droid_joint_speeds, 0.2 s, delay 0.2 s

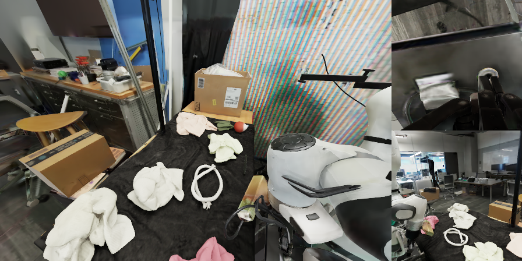R joints 20 9 29 -167 40 159 -163, 144 217 13, -36 6 -93, -12 -99 -1, 0. Camera 330 459 481, 41 -71 -57, -86 -52 3

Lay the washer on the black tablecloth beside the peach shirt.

[-0.08, 0.03, 0.01, 0.06, -0.23, -0.02, 0.16, 1.00]
